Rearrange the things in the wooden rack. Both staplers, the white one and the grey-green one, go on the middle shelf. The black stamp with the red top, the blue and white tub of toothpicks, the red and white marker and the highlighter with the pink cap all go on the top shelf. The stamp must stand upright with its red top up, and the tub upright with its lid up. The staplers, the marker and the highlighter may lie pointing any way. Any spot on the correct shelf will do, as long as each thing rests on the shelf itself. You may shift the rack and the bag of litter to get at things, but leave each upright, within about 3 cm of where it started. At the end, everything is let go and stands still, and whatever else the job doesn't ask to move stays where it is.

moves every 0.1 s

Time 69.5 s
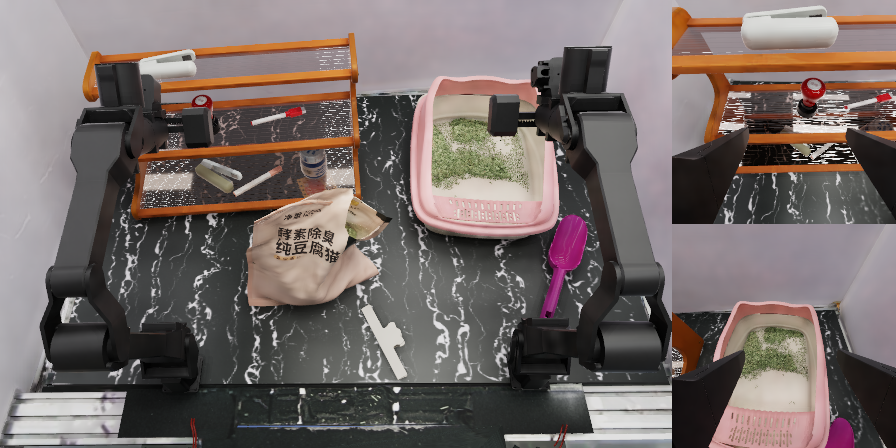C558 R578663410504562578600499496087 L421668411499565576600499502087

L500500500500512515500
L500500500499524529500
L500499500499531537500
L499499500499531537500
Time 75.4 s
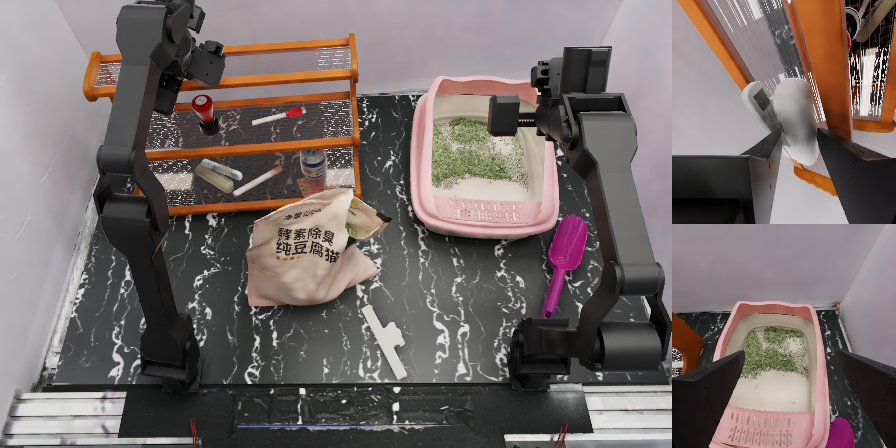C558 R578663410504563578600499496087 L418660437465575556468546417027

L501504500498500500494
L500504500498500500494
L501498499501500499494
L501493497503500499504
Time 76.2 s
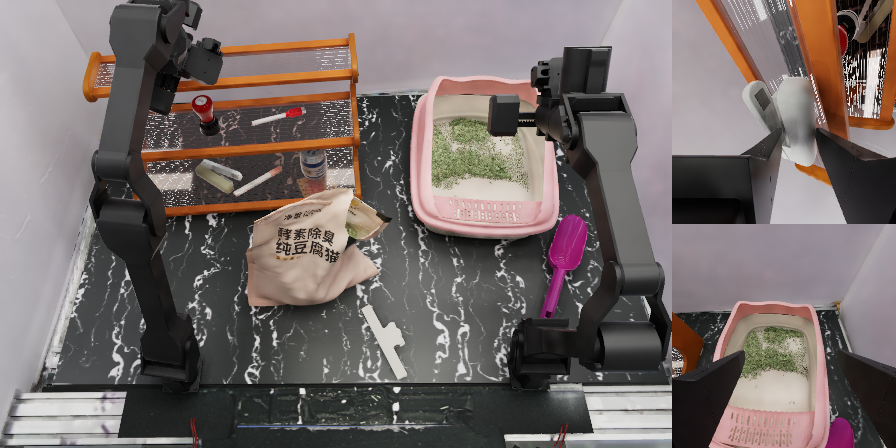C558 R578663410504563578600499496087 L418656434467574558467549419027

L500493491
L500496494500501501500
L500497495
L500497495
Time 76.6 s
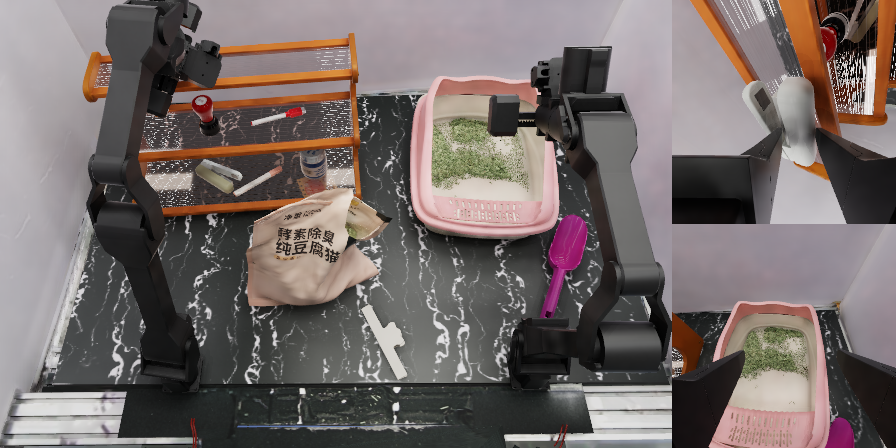C558 R578663410504563578600499496087 L419655432467575558466548419027

L499497495499500500500
L500497496
L500496496
L500496496
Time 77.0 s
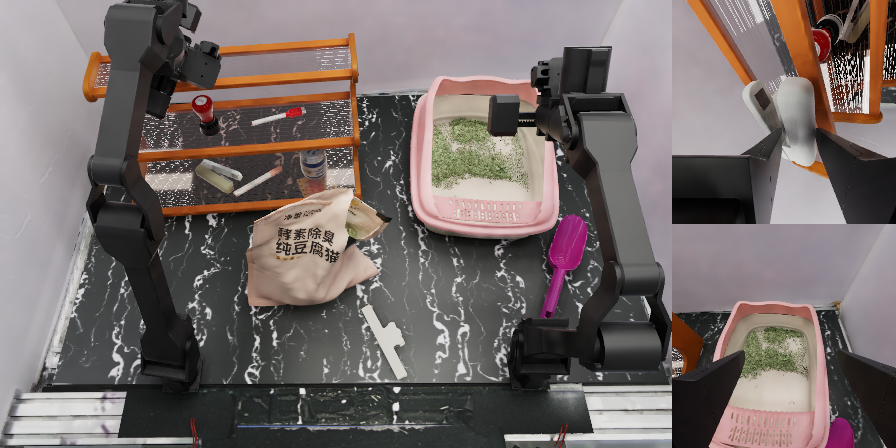C558 R578663410504563578600499496087 L419654430467575557466547419027

L500496495
L500495495
L500496495
L500496495
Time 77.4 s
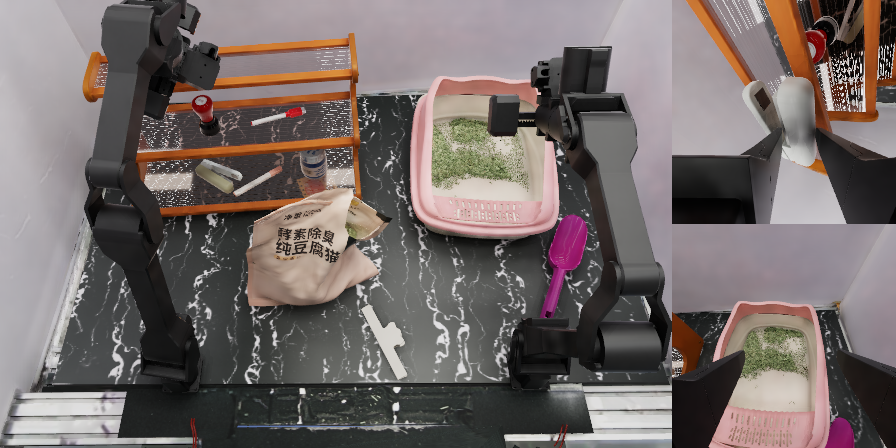C558 R578663410504563578600499496087 L419653429467575557466547419027

L499497497
L500498499
L499498500
hold
L500498499
L500498499
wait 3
L503499499500501500500
L510500495500504500500
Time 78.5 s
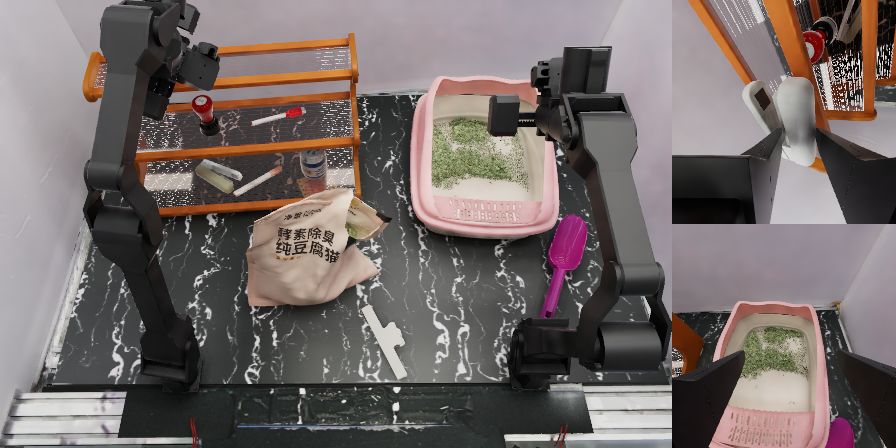C558 R578663410504563578600499496087 L419652428468575558465547419027

L520501490500508500500
L528503483500512500500
L535505478499515500500
L538508473499517500500
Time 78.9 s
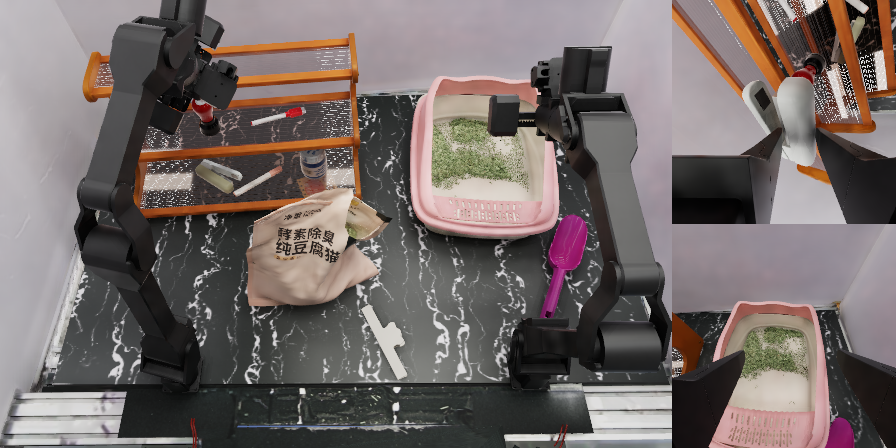C558 R578663410504563578600499496087 L431653420478575562452547426027

L539510468500518501500
L538514464500519501500
L536517463500520501500
L532519462500519500500
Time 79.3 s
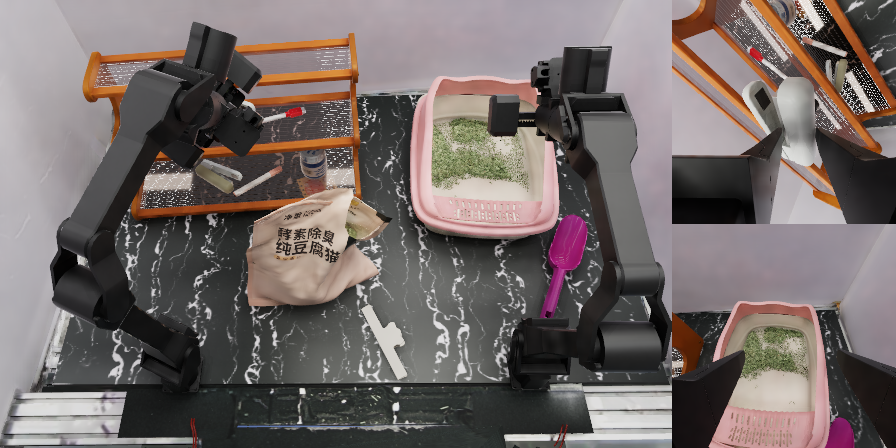C558 R578663410504563578600499496087 L446659406495575566434547442027

L527520464500518500500
L522520467500516501500
L517518472500513501500
L512514479500510500500
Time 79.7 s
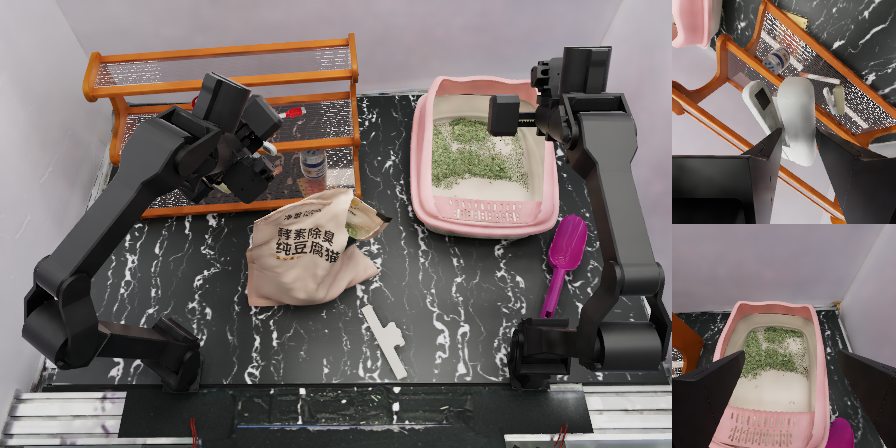C558 R578663410504563578600499496087 L454665395507575566424547455027

L507508487500506500500
L502503495
hold
hold
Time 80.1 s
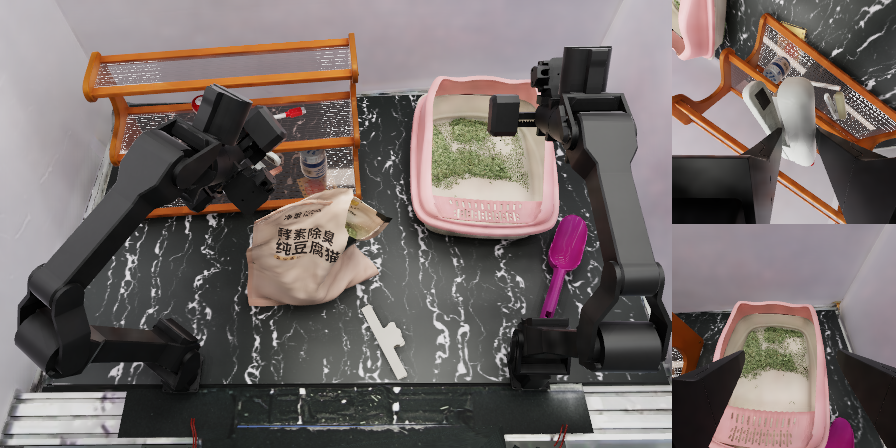C558 R578663410504563578600499496087 L456667392511575566422547459027

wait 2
L503501504500502500500
L512504513500506500500
L525508526500512501500
L535512538501517501500
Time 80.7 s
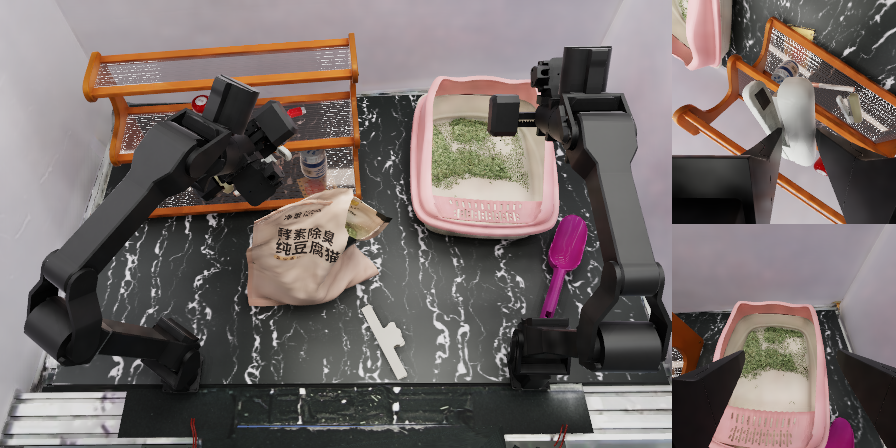C558 R578663410504563578600499496087 L460669397515575565419547465027

L539515547503521501500
L541519553505523502500
L539521555507525502500
L534523553509524502500
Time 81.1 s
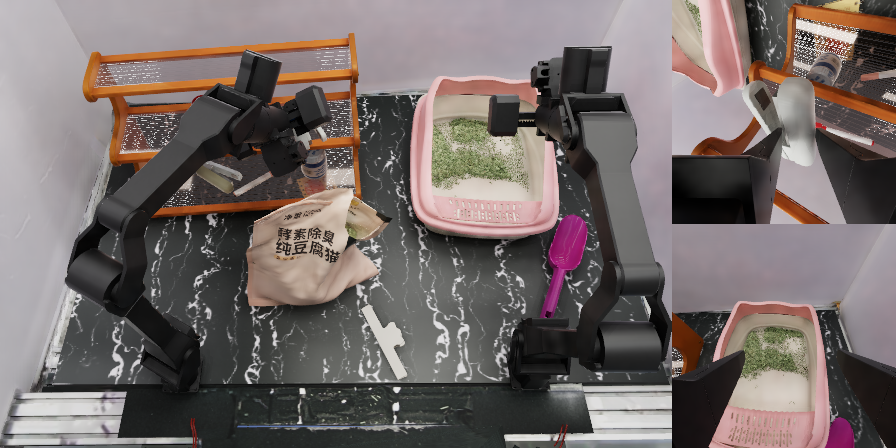C558 R578663410504563578600499496087 L478678420536571561411546499027

L528524548509522501500
L522522541509519501500
L515518530508515501500
L509511518505509500500
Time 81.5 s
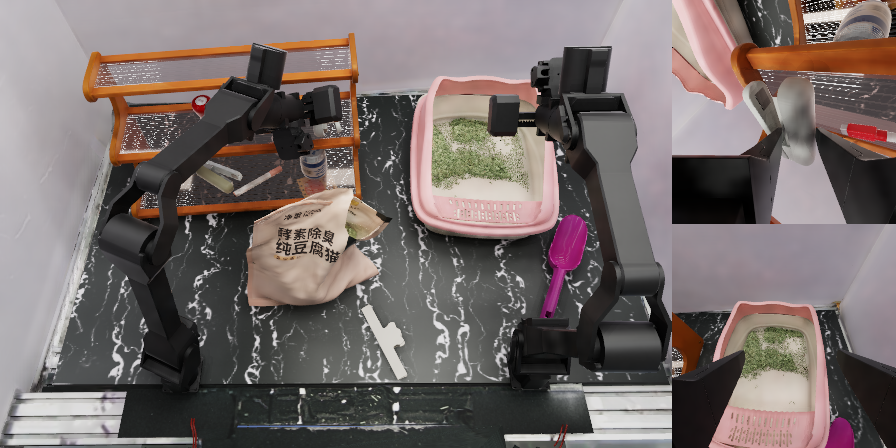C558 R578663410504563578600499496087 L485686435550565558414544525027

L504504507502504500500
L501500502
hold
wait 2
L503502503
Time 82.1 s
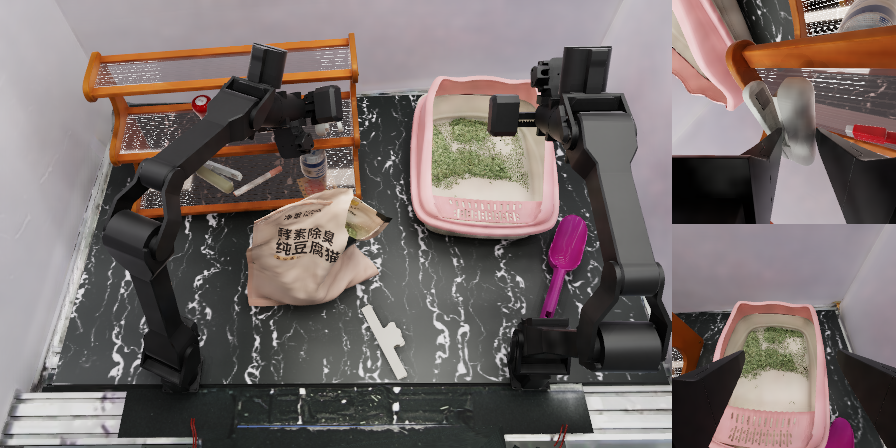C558 R578663410504563578600499496087 L486687436551564557414544527027

L506502506499501501500
L506502506
L504502505498500500500
L504504505497500500500
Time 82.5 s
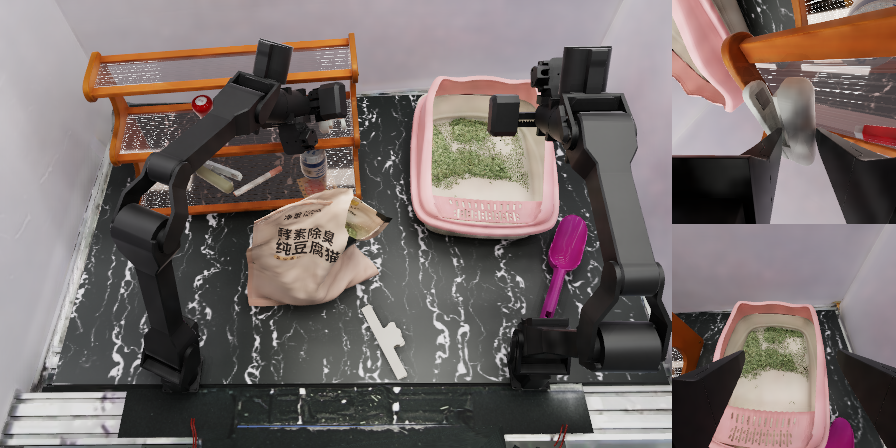C558 R578663410504563578600499496087 L488688438551565556414544527027

L504505505497501500500
L503504503
L501503501
L500503500
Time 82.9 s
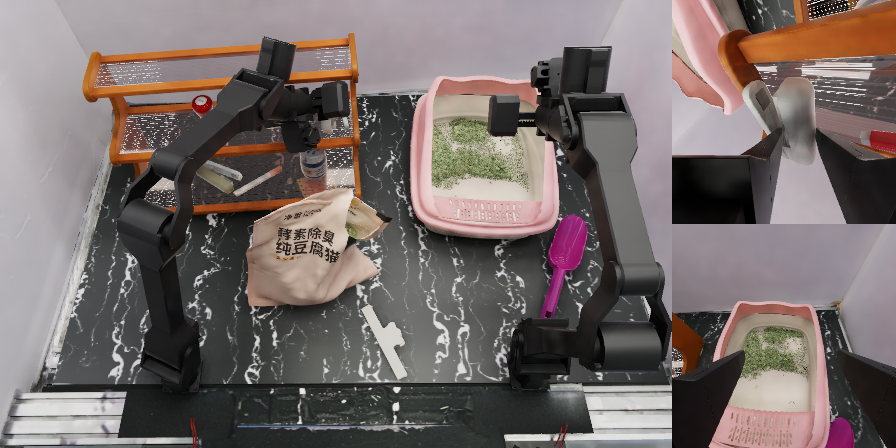C558 R578663410504563578600499496087 L489690439552567554415545527027

L500505500
L501506499
L500504500500500500516
L500501500500500500516
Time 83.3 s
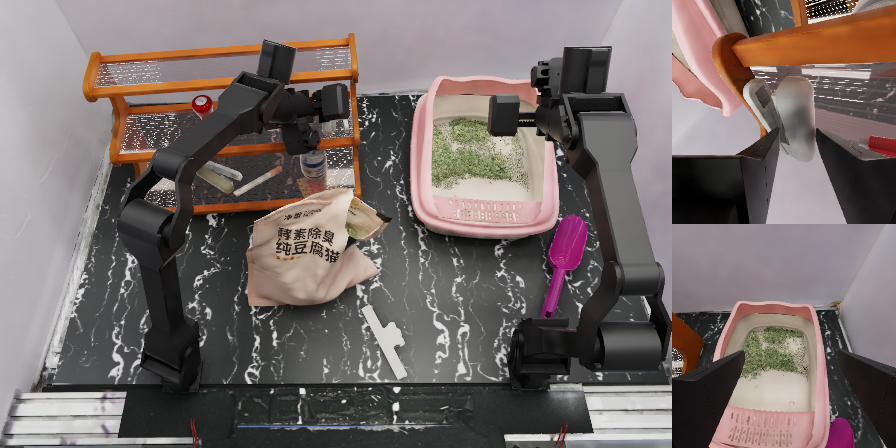C558 R578663410504563578600499496087 L489691439552566554415545527038

L500501500499500500511
hold
hold
hold
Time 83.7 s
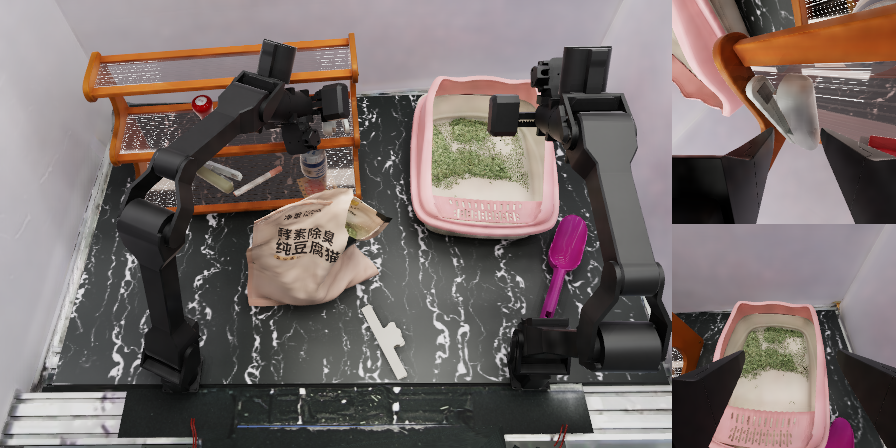C558 R578663410504563578600499496087 L489691439552567554415545527041

hold
L497498497501500500500
L495496494502499500500
L494493493
L494492493
